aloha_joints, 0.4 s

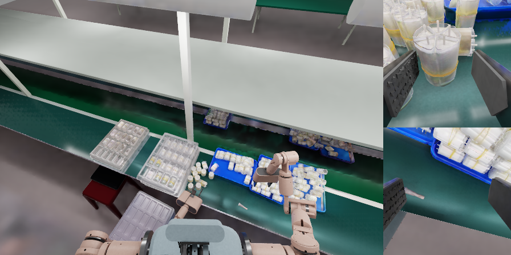R joints -54 65 89 -104 31 139 9, 417 -422 187, -1 -1 -100, -1 -100 1, 82. L joints -76 -100 147 -81 73 35 -65, 441 -12 38, 80 -42 -42, -46 -89 0, 52. Camera -53 -9 1343, 63 3 -77, 2 -100 -3
[-1.330, -1.753, 2.572, -1.409, 1.278, 0.603, -1.132, 0.64, -0.940, 1.128, 1.560, -1.810, 0.540, 2.418, 0.159, 1.00]

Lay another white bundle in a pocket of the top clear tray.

[-1.346, -1.763, 2.567, -1.393, 1.269, 0.599, -1.130, 0.37, -0.940, 1.128, 1.560, -1.810, 0.540, 2.418, 0.159, 1.00]
